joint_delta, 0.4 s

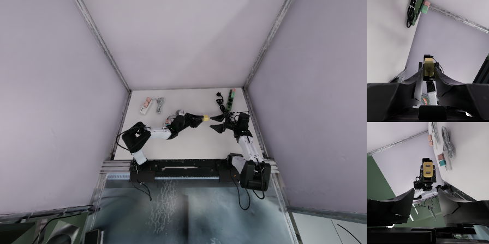R joints -9 54 26 -1 -62 80, 236 -178 216, 54 81 -22, -33 -4 -94, 62. L joints -52 100 46 42 -1 -106, 282 -105 194, 61 -77 -19, 33 3 94, 26. Camera -190 -9 958, 50 3 -86, 0 -100 -4

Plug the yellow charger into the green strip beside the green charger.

R500500500500500500501 L501500502494505502485
